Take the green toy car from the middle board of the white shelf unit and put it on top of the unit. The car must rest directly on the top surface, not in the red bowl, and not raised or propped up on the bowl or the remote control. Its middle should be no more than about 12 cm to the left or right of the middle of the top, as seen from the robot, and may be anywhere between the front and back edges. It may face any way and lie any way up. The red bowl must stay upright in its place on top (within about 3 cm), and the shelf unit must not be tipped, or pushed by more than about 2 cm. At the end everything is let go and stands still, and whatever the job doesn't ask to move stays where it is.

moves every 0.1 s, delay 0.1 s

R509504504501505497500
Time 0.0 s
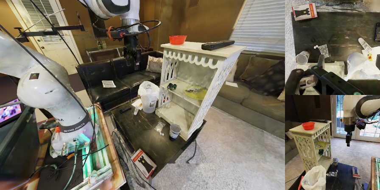C536 R483549381496600494441502581083e394458311

R518509508503511495500
R527514513504517492500
R533518514504520491500
R536519515504522490500
R537520515504523489500
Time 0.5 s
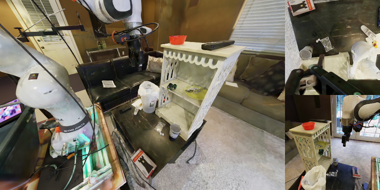C536 R490552385503600499455502589083e396457313

R538520515504523489500
R538519515503523488500
R539519514502522488500
R539519515502521488500
R539519515503521488500
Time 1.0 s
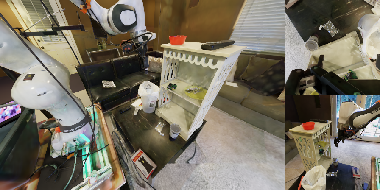C536 R505559391519598503484500599083e403455322

R540519515503520488500
R540519516503519489500
R541518517504519489500
R542518519504518489500
R542518520505517489500
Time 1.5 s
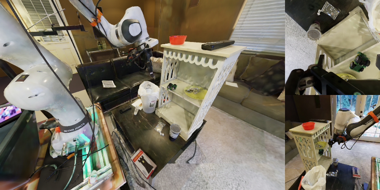C536 R516566396533595501506497600083e412454329

R542519521505517489500
R542520522505516490500
R541521523506515490500
R542521523506514490500
R541522523507514490500
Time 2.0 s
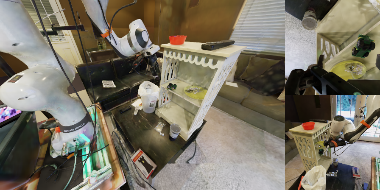C536 R529573401546589497525490596083e428456334

R541523524507513490500
R531517518505510493500
R530517515504509494500
R528515512503508494500
R527514512502508493500
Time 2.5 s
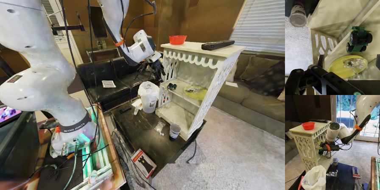C536 R539580407554584496536481591083e443461337

R521510510501506495500
R518510509501505496500
R516508508501504496500
R516507506501503496500
R514507505501503496500
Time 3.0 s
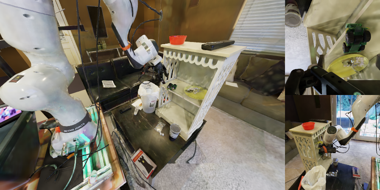C536 R545585409558582495541476588083e451465340

R514507505500503496500
R513507505500503496500
R513506505500503496500
R512505505500503496500
R510503503500502497500
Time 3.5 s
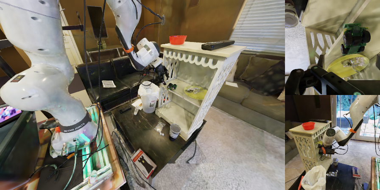C536 R548588411560580494543474586083e454467341

R508501503
R507499502
R506499501
R506499501
R506499501
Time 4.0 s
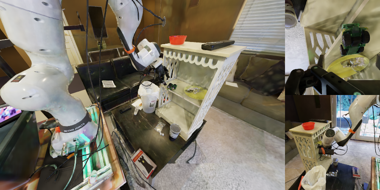C536 R548588411560580494544474586083e455468342

R505499501
R503500501
hold
hold
hold
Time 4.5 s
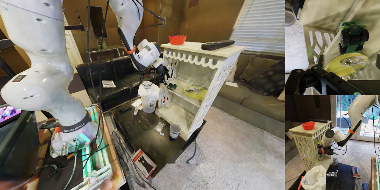C536 R550588411561579493544474586083e456468343

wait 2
R503506503501497500500
R507513506502494500500
R511521510503492500500
R514527512504491501500
R516530512504493501500
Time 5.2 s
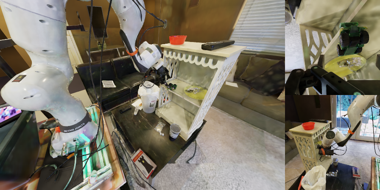C536 R552591412563578496539473588083e458470343

R518531512504494502500
R518528511504496502500
R517524510503497501500
R514518509503498501500
R510514508503498501500
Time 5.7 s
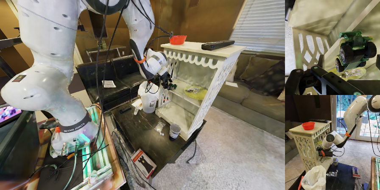C536 R559601414563578501534471589083e467477345

R504513506502499502500
R503509505502499502500
R501504506502499501460
R500501505502498501460
R499500504502498501460
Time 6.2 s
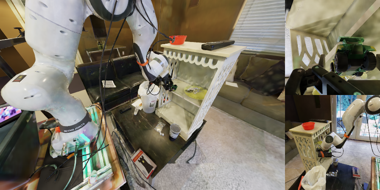C536 R561605415562578501534471589071e469480346

R499500503502499501460
R499500503502499501460
R499500502502499501460
R499500502501499501460
R499500501501500500460
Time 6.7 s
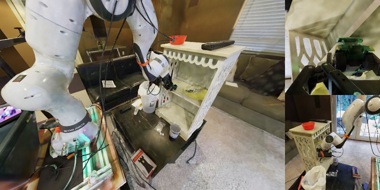C536 R561604415562578503534470589060e469480346

hold
hold
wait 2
R497495500
R494490500
R490484499
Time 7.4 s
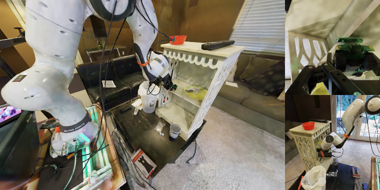C536 R560604416562578504534469589060e469480346

R488477498
R489479496
R489483494
R490488493
R490492493
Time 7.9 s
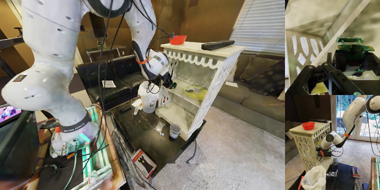C536 R559600417563577505532468589060e467478346

R491494494
R492494494
R493494495
R496495495
R498497496
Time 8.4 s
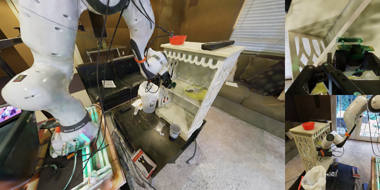C536 R557599416562578504534468588060e466476345

R501499496
R502501497
R502501499
R502501500
R501501502
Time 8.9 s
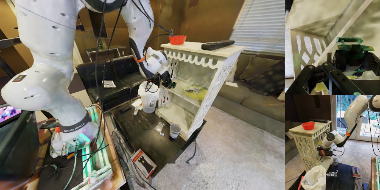C536 R557598415562578503534470589060e465475344

R501501502
R501501502
R501501501
R502501501
R502501501
R502501501
R496492496
R490482491500499500490
R482467483499496500490
R473453476498493500490
R466443469498489500490
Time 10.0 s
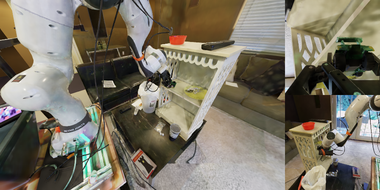C536 R556595414562579503533470590059e461473343

R461437465497487500490
R461433462496486500490
R462430462496486500490
R468429465496487499490
R475447474497490498490
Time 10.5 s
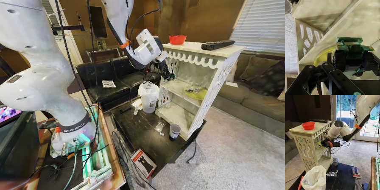C536 R546570403558581511517475595059e440460334

R479448477497491498490
R484464483498493499490
R490454484498492499490
R495442484498491499490
R499430482497490499490
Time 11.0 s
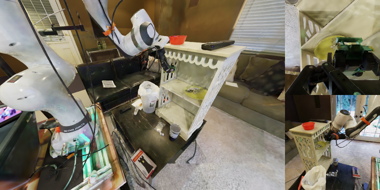C536 R543554397557581514507478597059e422455329

R500423482496490499490
R501420484496490499490
R503420486496490499490
R512425491497488500490
R521429496497487500490
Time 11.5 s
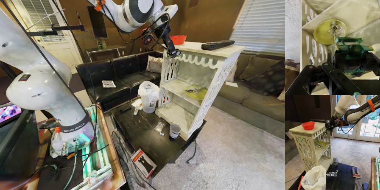C536 R544529391556581517496483598059e411454323

R532444505497486501490
R539458512497487501490
R544474520498488501490
R548486524498489501490
R549494526498490501490
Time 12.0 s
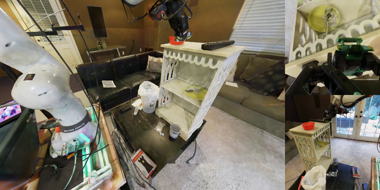C536 R554510393552582524477486596059e416454323

R550497526498491501490
R549501526498491500490
R546502524499492500490
R536502518499494500490
R530506513499496500490
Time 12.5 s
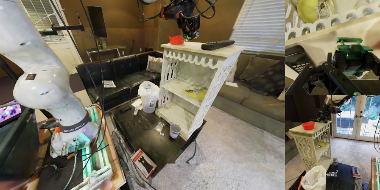C536 R566512401548583528467487594059e429456329

R524508510
R520508508499498500490
R517508507
R515504505
R513503503
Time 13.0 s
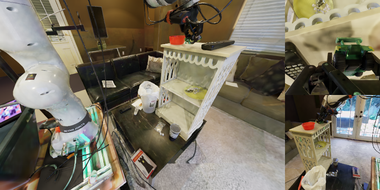C536 R572516404546584529463488592059e435457333

R512503502
R512504502
R512504502
R512505502
R511502502
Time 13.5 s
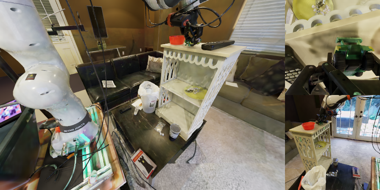C536 R573519405545584529463488592059e437458334

R510500501
R509500500
R509500500
R509500500
R509500500
R507500501
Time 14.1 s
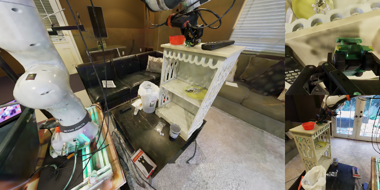C536 R574520405546584529463488592059e438458334

R505500501
R503500501
R502500501
hold
hold
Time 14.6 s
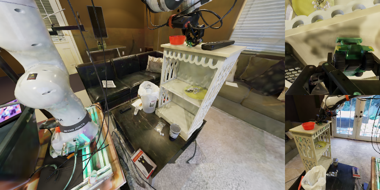C536 R575520405547583529463488592058e438459335

hold
hold
hold
R499500499500499500525
R499500499500499500525
R499500499500499500525
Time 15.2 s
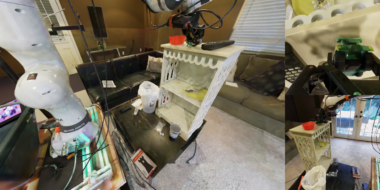C536 R576520405547583529463488592064e439459335

R499499499500499500519
R499499499500499500510
hold
hold
hold
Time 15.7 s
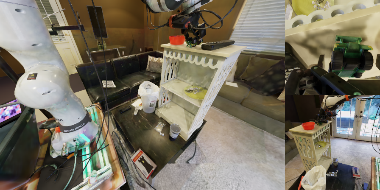C536 R576520406547583530462488592083e439459335

hold
hold
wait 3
R497491497
R495482496
R492470494
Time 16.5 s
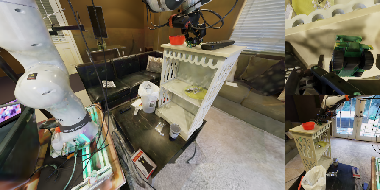C536 R576519405547583530462488592083e438459335

R490461492
R491453493
R494448494
R497463496
R500480498
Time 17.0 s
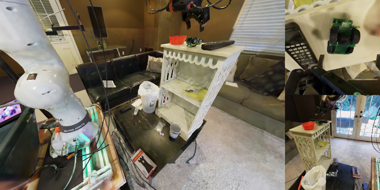C536 R573503403547583531462487592083e434457332

R502496499
R502504499
R503505499
R503505499
R503504499
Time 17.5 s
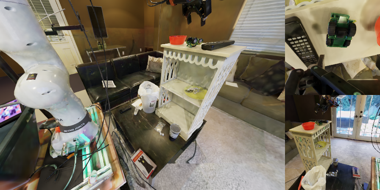C536 R572499403547583531462487591083e434457332

R503502499
R503500499
R502499499
R501499499
hold
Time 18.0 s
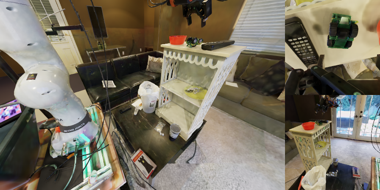C536 R573500403547583530462488592083e435457332

hold
hold
hold
hold
hold
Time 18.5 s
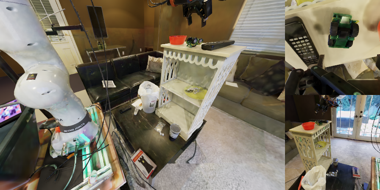C536 R573500403547583530462488592083e435457332

hold
hold
hold
hold
hold
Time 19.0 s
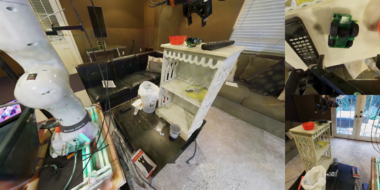C536 R573500403547583530463488592083e435457332

hold
hold
hold
hold
hold
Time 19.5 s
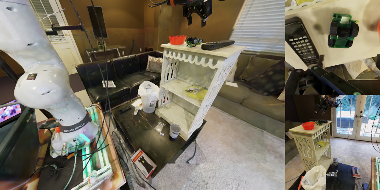C536 R573500403547583530462488592083e435457332

done
